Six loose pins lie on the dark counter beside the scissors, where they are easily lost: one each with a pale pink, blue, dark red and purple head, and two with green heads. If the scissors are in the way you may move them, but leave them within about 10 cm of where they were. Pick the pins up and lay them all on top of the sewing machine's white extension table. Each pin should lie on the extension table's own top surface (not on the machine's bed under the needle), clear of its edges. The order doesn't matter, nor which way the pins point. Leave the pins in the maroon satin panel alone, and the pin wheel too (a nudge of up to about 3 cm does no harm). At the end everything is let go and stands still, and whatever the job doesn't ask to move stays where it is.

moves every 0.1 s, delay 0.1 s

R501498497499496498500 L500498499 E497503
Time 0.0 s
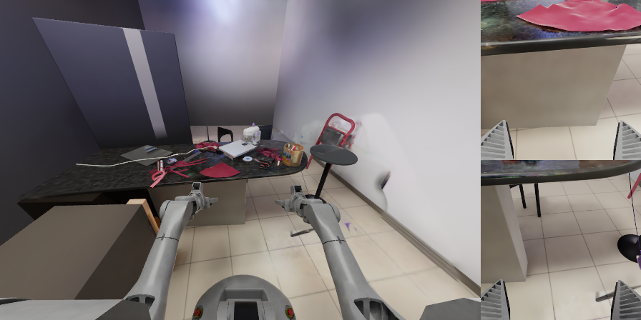C530 R573664410502566575600499498119e560604264 L455661412501565576600498499119e444603265 E500530

R502495493498491496500 L499495498502500500500
R506489483495481491487 L498488495504500500500
R510485475493474487487 L498482493505500500500
R518480471492469484480 L497477492506500500500
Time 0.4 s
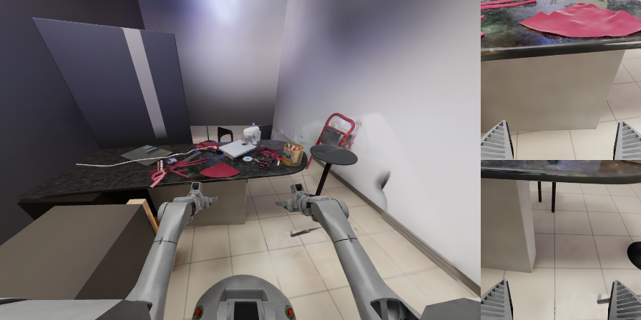C530 R572660406493569572598492518108e572603264 L454658411501562578600499500119e443604262 E500530

R519477469492466483488 L497476491507500500500
R523472470492464481480 L497475490508500500500
R522471472492463481487 L497475490507500500500
R522468474493463481480 L497475490507500500500
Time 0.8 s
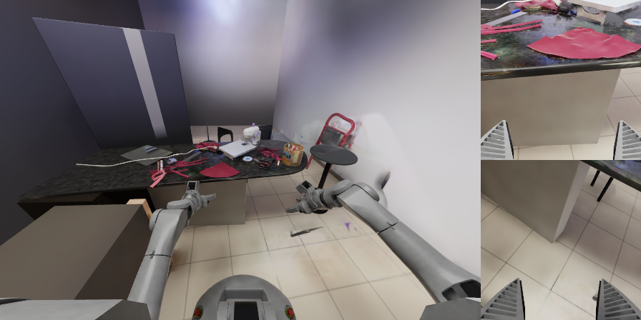C530 R576653391477581554574478564081e605592265 L453648407501554584600499500119e443605253 E500530

R521467474494463481488 L498474490508501499500
R521466475494463481480 L498475489508501499500
R521466477494463482487 L497475489507500500500
R521465479494464483481 L498475490507500500500
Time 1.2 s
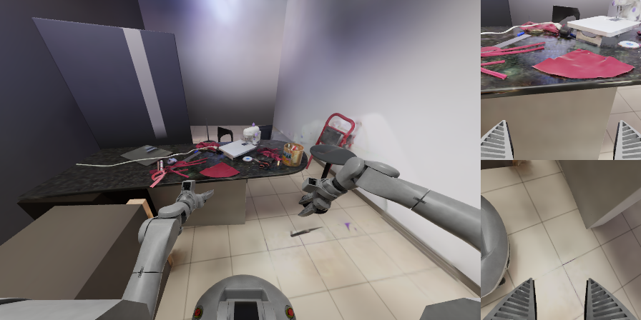C530 R580644377474592530524476594053e625572271 L452637403501545589600499499119e442605245 E500530

R519466479494464483488 L498474491507500500500
R513472485496471486487e513457520 L499480492506500500500
R513471496499479490495 L499485494505500499500
R509470502500484493492 L499488495503500499500
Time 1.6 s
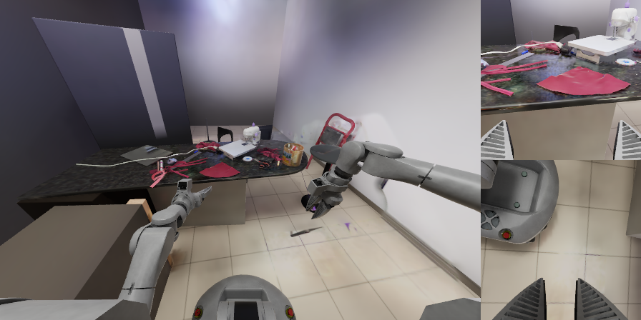C530 R586637365485598509476488596032e630557278 L451628400501537593600499500119e442605238 E500530

R507472503500486494495 L500489496503501500500
R504472503501486494492 L501489496503501500500
R504471504501486495495 L500490496503500500500
R503474502500486495492 L500489497503500499500
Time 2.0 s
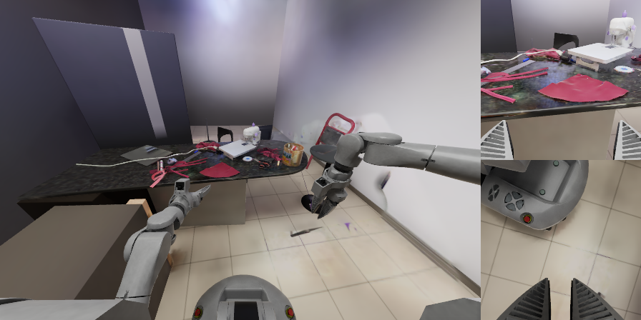C530 R589633360493600502455496589022e633544282 L450624398501534594600499499119e442605235 E500530

R503474504501486495495 L499489497503500499500
R501477506502489496496 L500491498
R500483505501493497500 L501494498502500500500
R499491503500496499500 L501497499
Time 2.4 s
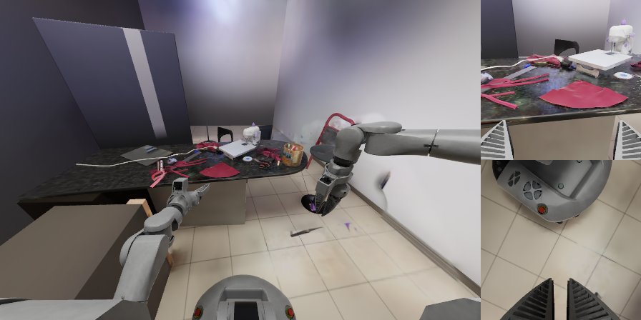C530 R590627358500600499441500581015e633534285 L450621397501531595600499499119e442604233 E500530

R498493505 L501498500
R499498502
hold
hold
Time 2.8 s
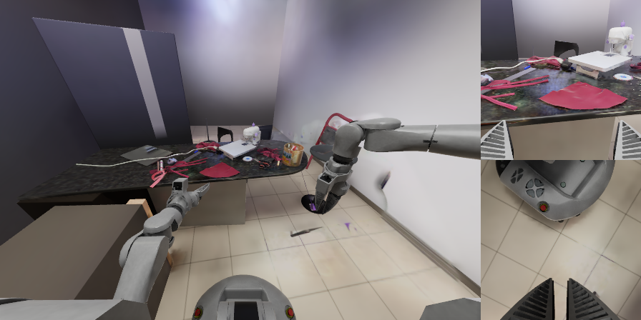C530 R590625359500600500439501579014e632532286 L450621397501530595600499499119e442604232 E500530

B505501500
B510502500
B515503501
B519504502
B521505502
B521506502
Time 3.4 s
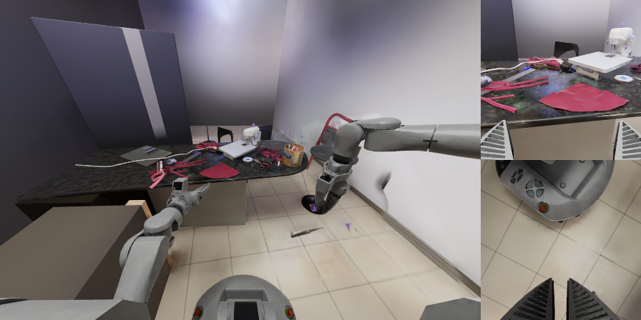C530 R585622358500600500439500579014e627529285 L445617396501530595600499499119e437601231 E500530

B521506503
B521506503
B522506503
B522506503
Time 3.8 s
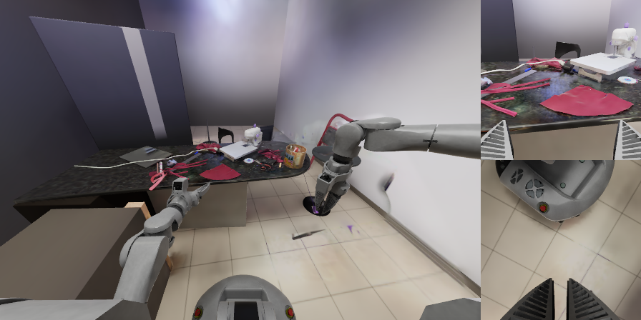C531 R588628358500600499439500579014e630535285 L447623395501530595600499500119e440607230 E500530

B522506503
B522506502
B522506502
B522506502
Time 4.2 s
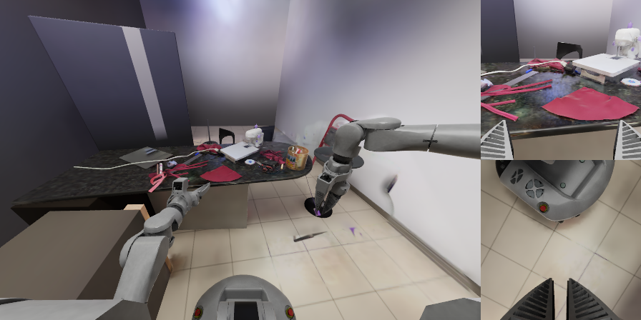C530 R583623357500600499440500580014e625530283 L444618397502530595600499498119e434602232 E500530

B522506503
B522506503
B522506503
B522506503
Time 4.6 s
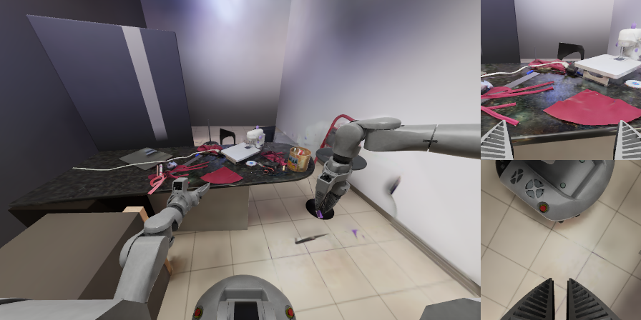C530 R585624360500600499439500579014e628531287 L445619397500530595600499500119e438603232 E500530

B521506503
B521505503
B521505503
B522505502
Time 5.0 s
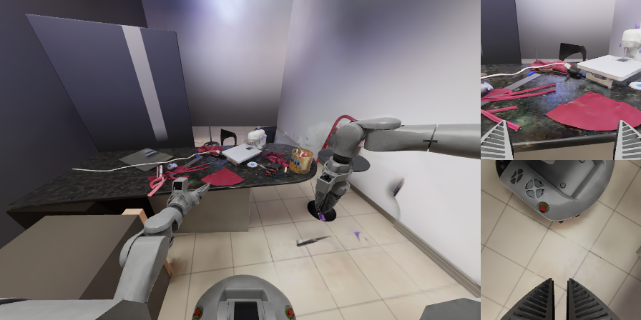C531 R588625362500600499438500579014e631532289 L447621398500530595600499500119e441604233 E500530

B522506502
B522506503
B522506503
B522506503
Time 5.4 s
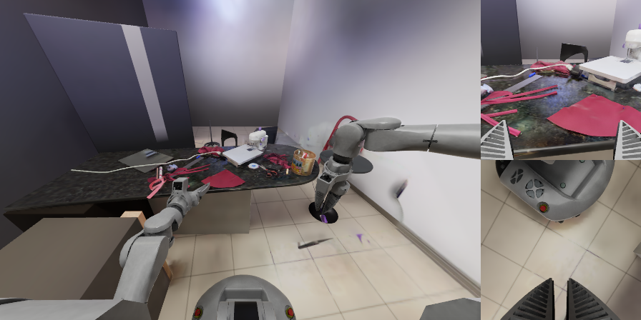C531 R582624363500600499439500579014e624531290 L441619401501530595600499499119e434603235 E500530

B522506503
B522506503
B522506502
B522506502
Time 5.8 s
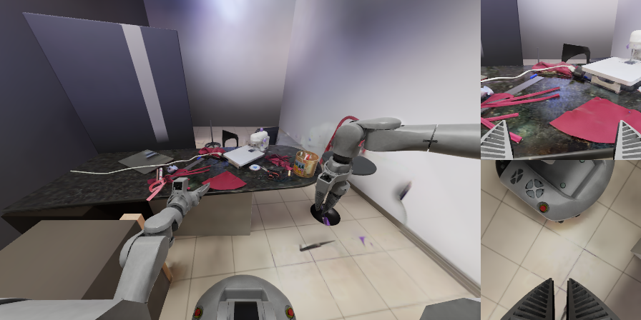C530 R586626353500600499439500579014e629533280 L446621390501530595600499500119e438605225 E500530

B522506503
B521506503
B521506503
B521506503
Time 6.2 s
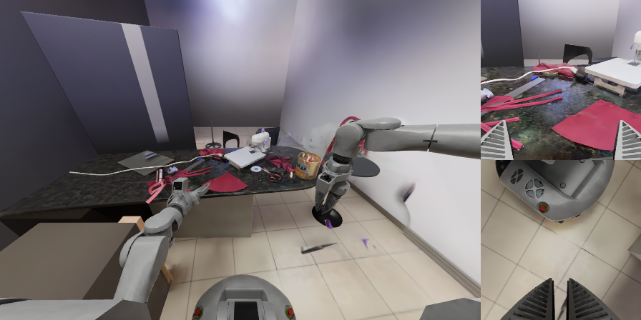C531 R586630355500600499439500579014e629537282 L446625393501530595600499499119e438609228 E500530

B522506503
B522506503
B522506502
B522506502
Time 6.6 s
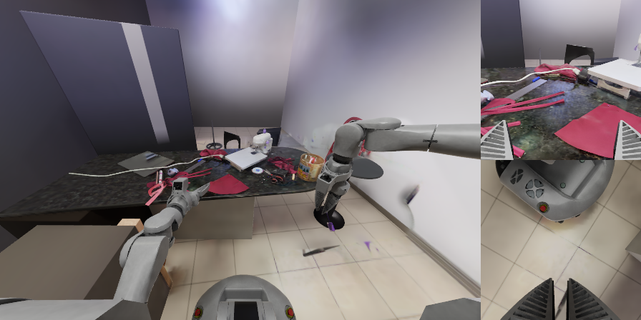C530 R584625359500600499439500579014e627532286 L444620398501530595600499499119e436604232 E500530

B522506503
B522505503
B522505503
B522505503
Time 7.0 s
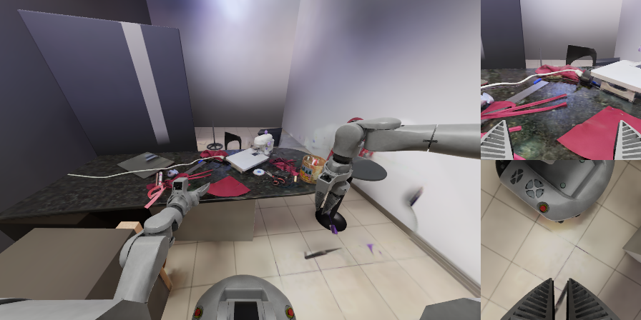C530 R583627358500600499439500579014e626534284 L443622395501530595600499499119e436606230 E500530

B522506503
B522506503
B522506503
B522506503
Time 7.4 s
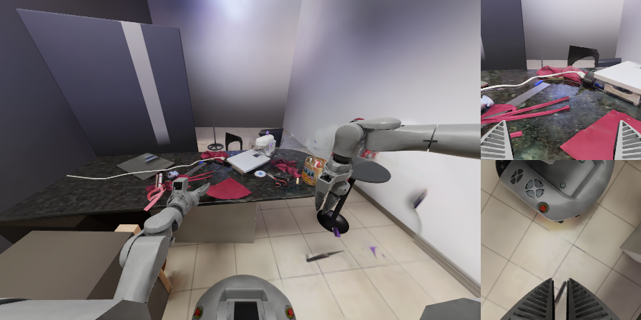C530 R584623354500600499439500580014e626530281 L444618393501530595600499499119e435602228 E500530

B522506502
B522506502
B522506503
B522506503
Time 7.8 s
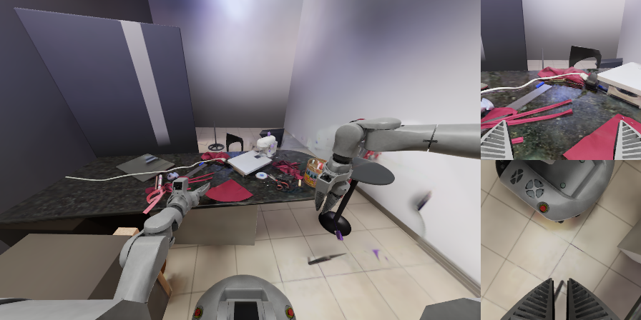C530 R584625357500600499441500581014e625532283 L445620398503530595600499497119e433604233 E500530

B521506503
B521506502
B521506502
B522506503
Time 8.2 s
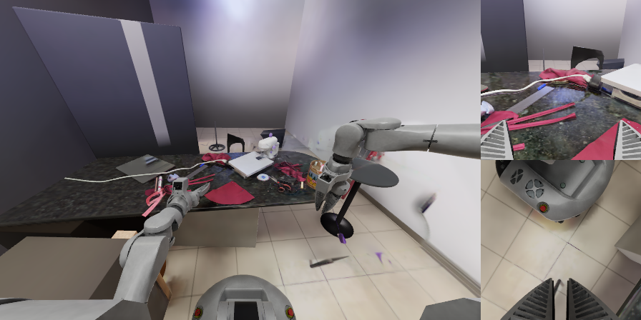C531 R584628356500600499439500580014e626535283 L444624395501530595600499499119e435608229 E500530

B522505503
B522505503
B522505503
B522506503
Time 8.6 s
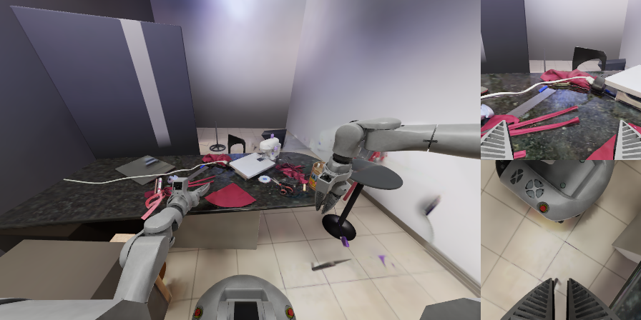C530 R583626357500600499439500579014e626533284 L443621395501530595600499500119e436605229 E500530

B522506503
B522506502
B522506502
B522506503
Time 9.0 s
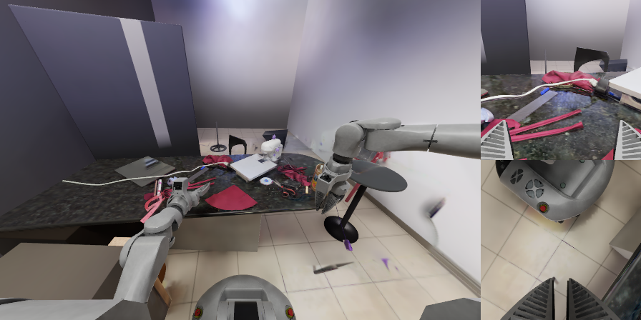C530 R585624359500600499439500579014e627531286 L445619398501530595600499499119e437603232 E500530

B522506503
B522506503
B522506503
B522506503
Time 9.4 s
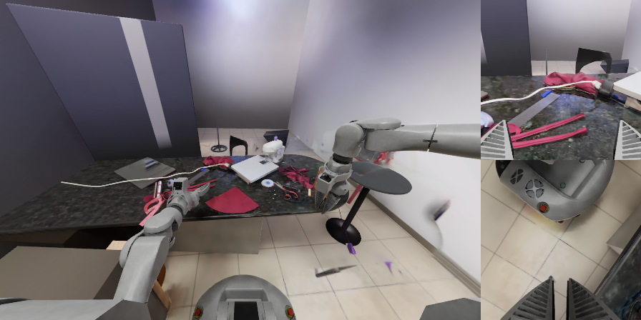C530 R584626356500600499439500579014e627533283 L444621394501530595600499499119e436605229 E500530

B522506503
B522506503
B522505502
B522505502
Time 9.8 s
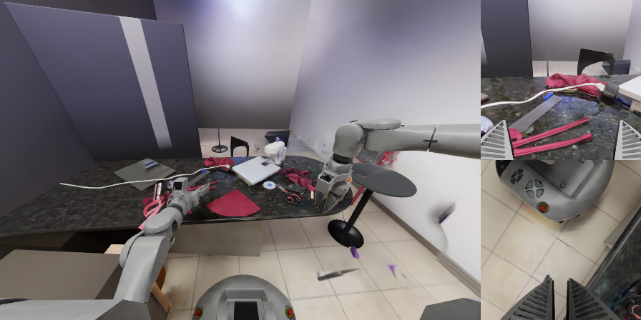C530 R585626358500600499440500580014e627533285 L446621398502530595600499498119e436605232 E500530

B522505503
B522506503
B522506503
B522506503
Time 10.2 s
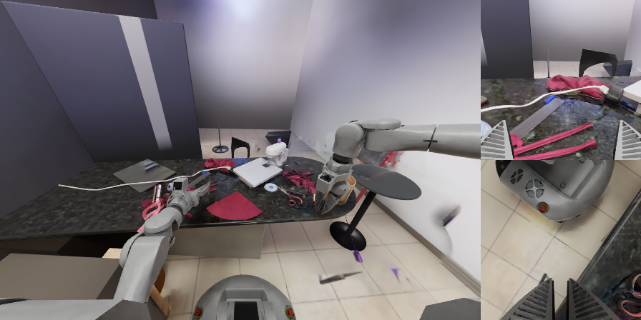C530 R584624354500600499439500579014e626531280 L444619392501530595600499499119e436603227 E500530

B522506503
B521506503
B521506503
B521506502
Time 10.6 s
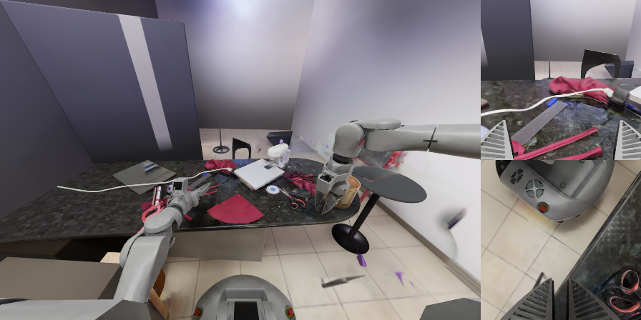C530 R586627359500600499439500579014e628534285 L446622396501530595600499499119e438606231 E500530

B522506502
B522505502
B522505503
B522505503
